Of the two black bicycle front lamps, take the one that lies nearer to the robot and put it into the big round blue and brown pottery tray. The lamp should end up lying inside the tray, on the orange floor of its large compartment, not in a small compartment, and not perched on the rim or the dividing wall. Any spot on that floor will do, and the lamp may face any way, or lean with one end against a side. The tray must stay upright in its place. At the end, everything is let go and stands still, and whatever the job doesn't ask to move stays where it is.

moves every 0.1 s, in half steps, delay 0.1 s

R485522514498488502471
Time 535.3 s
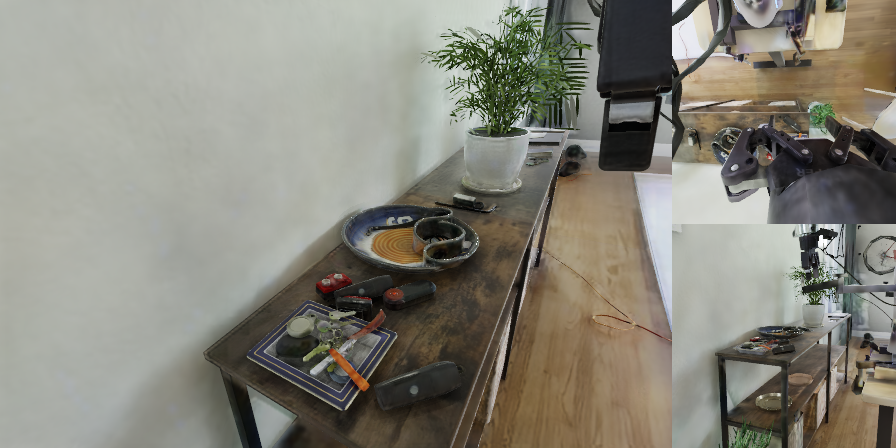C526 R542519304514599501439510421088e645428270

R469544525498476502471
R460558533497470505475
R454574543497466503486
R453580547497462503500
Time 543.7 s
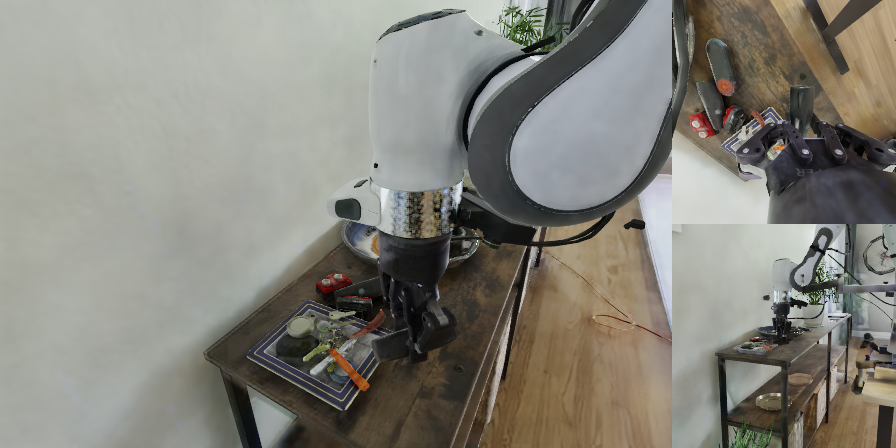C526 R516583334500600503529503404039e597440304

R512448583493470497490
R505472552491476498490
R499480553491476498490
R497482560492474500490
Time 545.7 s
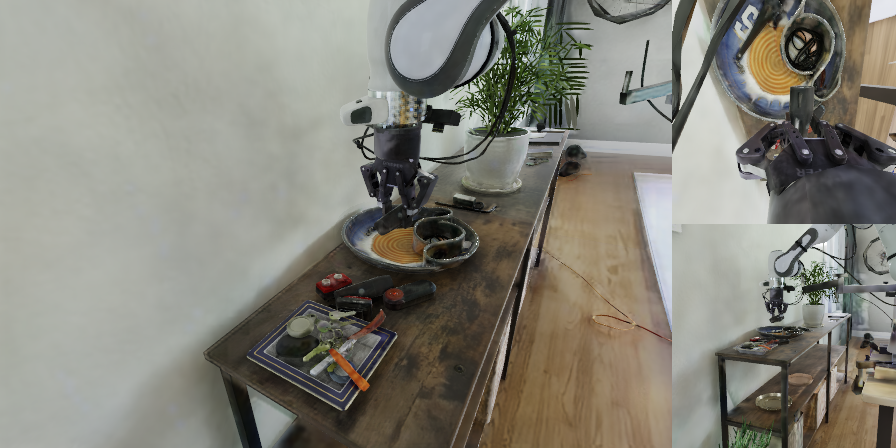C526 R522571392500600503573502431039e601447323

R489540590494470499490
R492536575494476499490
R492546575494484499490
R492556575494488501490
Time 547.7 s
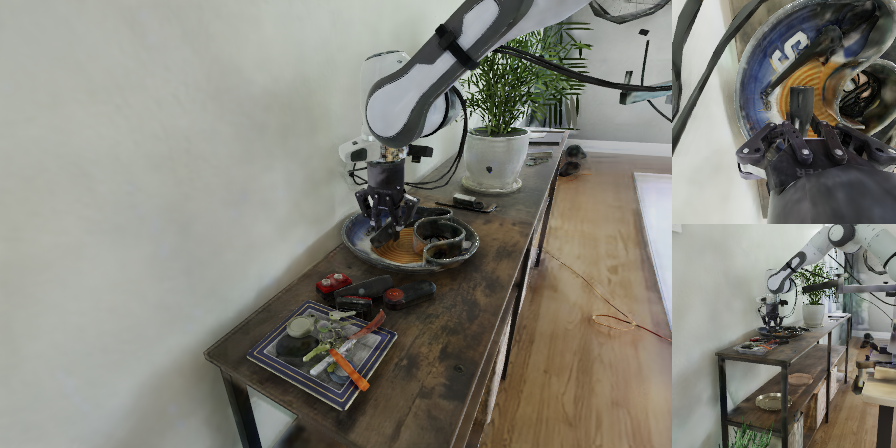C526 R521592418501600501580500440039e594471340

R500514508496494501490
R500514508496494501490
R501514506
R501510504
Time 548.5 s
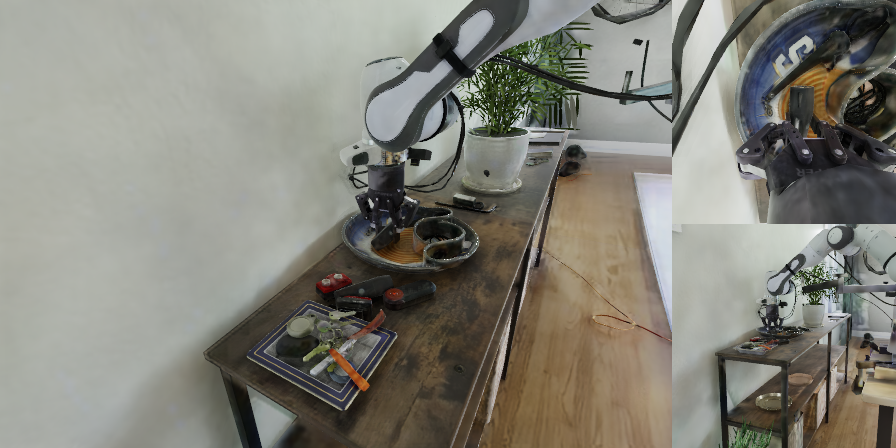C526 R521594420501600500582499443039e594474342

R496496493
R498498492
R501498496
R502498498
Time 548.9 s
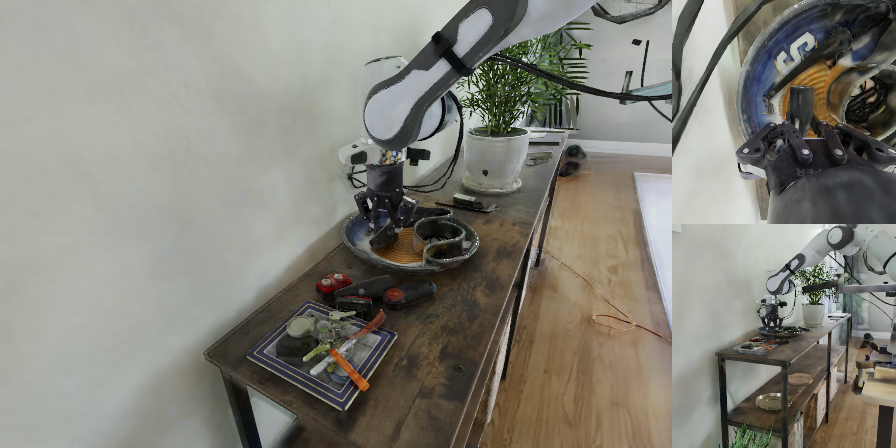C526 R520594419500600500582500442039e594474342

R503498497
R503498497
R503498497500500500524
R503498497500500500524
R503498497500500500524
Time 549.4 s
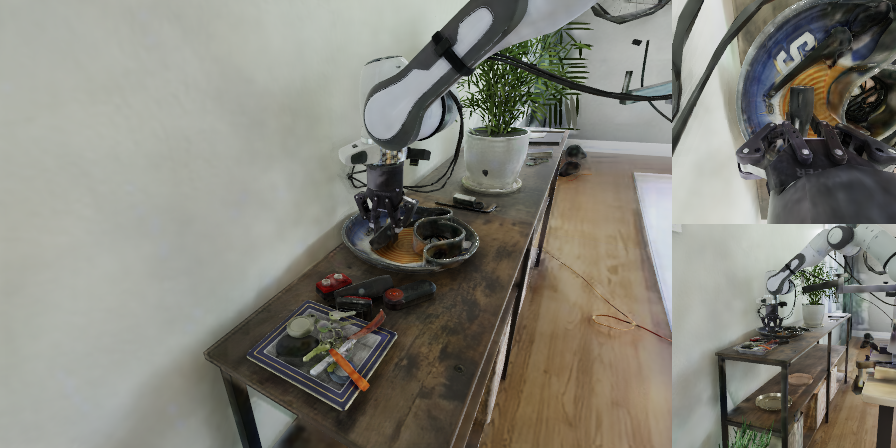C526 R521594419500600500582500442042e594474342

R503498497500500500517
R502498498500500500507
R502498498
R503500495
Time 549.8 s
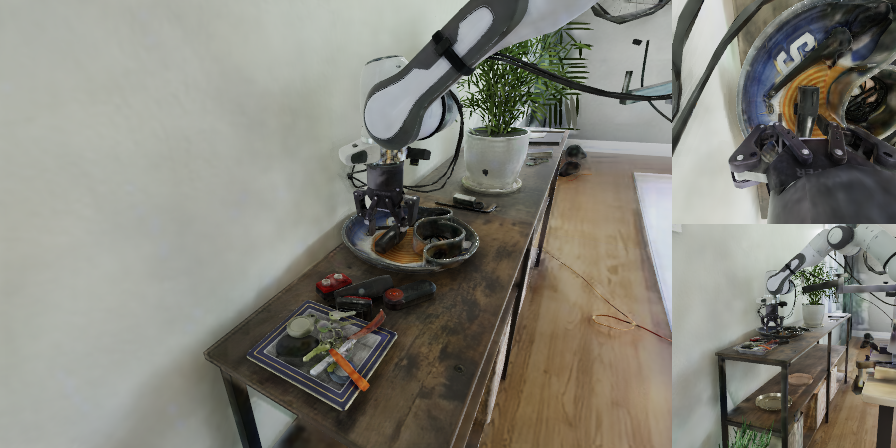C526 R521594419500600500582500442063e594474342

R503500495
R503500495
hold
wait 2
R500460502
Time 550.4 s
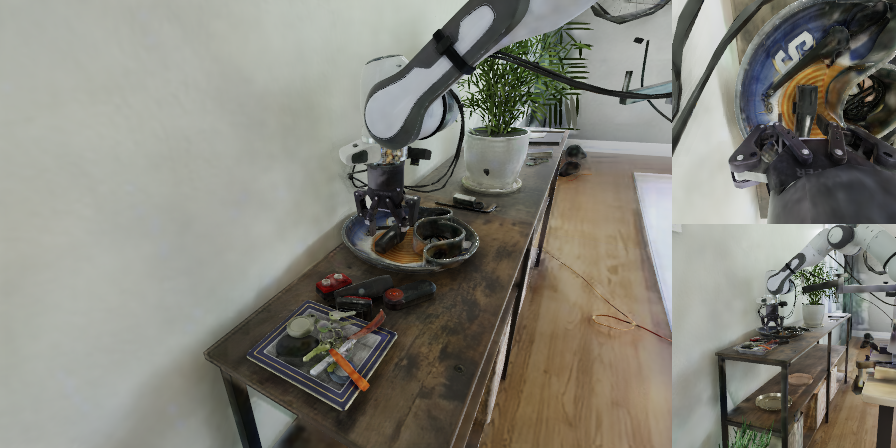C526 R521593419500600499582499442063e594473342

R502420502
R505382497
R512360491
R524356480
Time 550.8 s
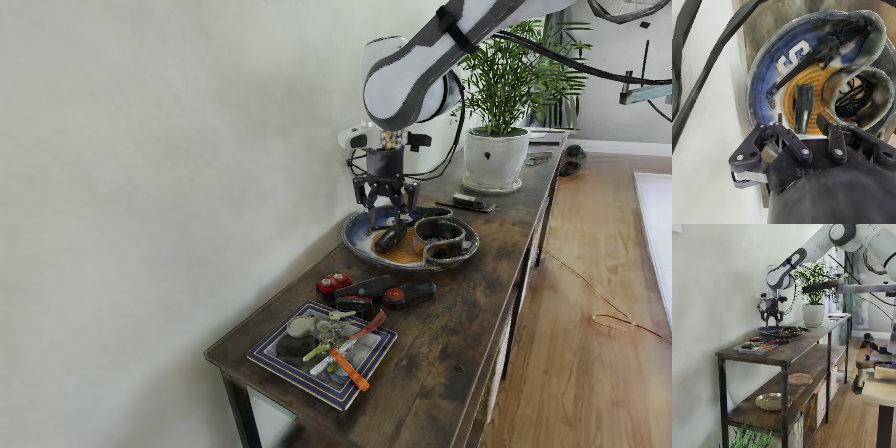C526 R520584419499600500581500442063e596468340

R535362472
R531410475
R524452480
R514490489
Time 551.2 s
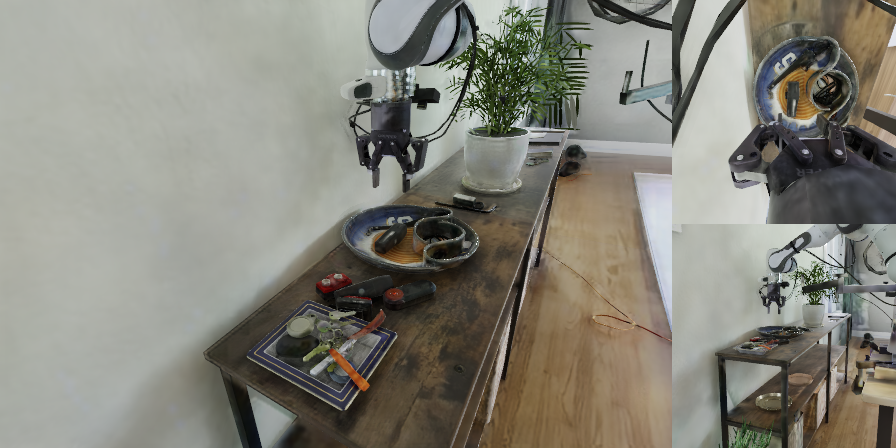C526 R524564417499600500582501442063e600457334

R507510494
R502512500
R499508504
R495504507
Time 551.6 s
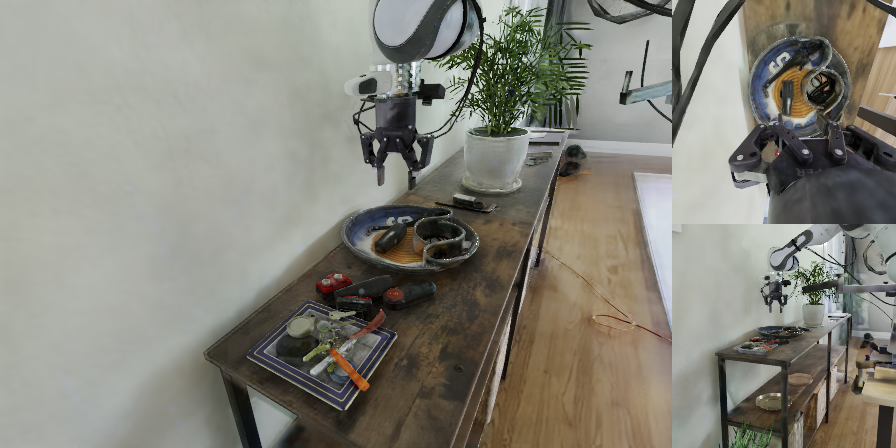C526 R525563415500600499582499442063e602455333

R493502508
R493502508
R493502506
R493502506
R493502506
R493502508
R493502508
R495502507
R497500505
hold
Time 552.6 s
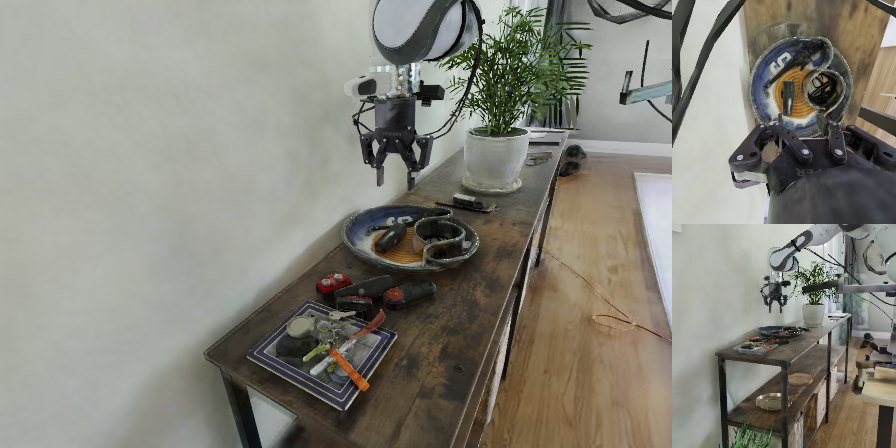C526 R525564416500600499582500442063e601456333

hold
hold
hold
hold
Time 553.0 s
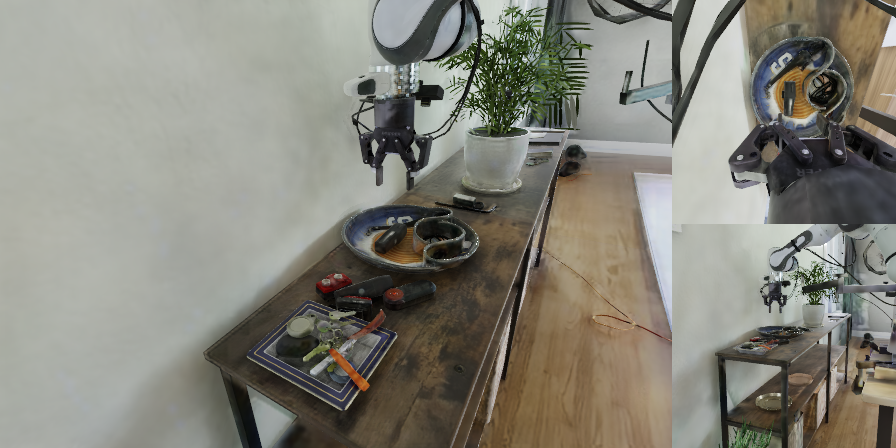C526 R525563416500600500582500442063e601456334

hold
hold
hold
hold
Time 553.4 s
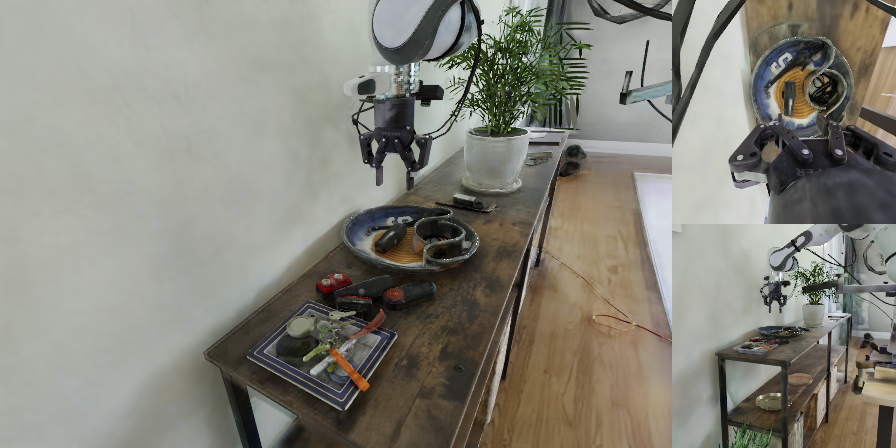C526 R525563416500600500582500442063e601456334

hold
hold
hold
hold
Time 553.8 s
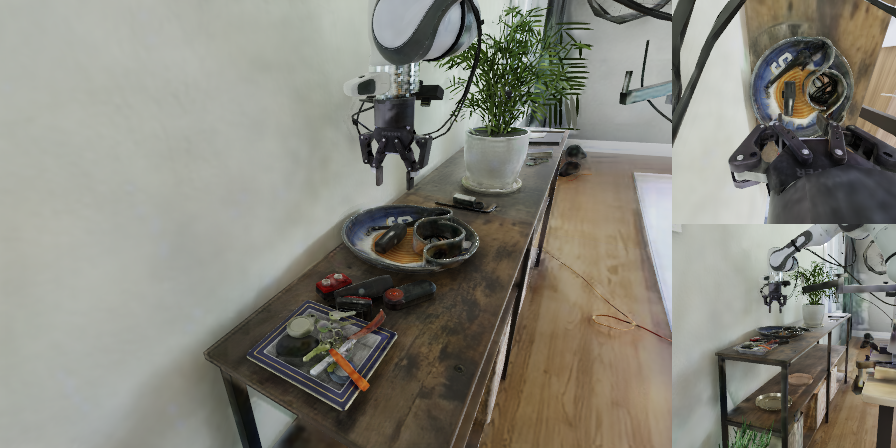C526 R525563416500600500582500442063e601456334

hold
hold
hold
hold
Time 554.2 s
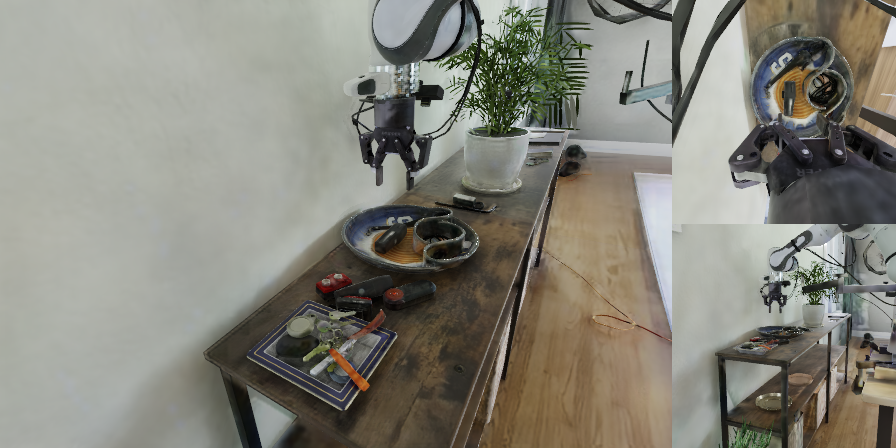C526 R525563416500600500582500442063e601456334

done
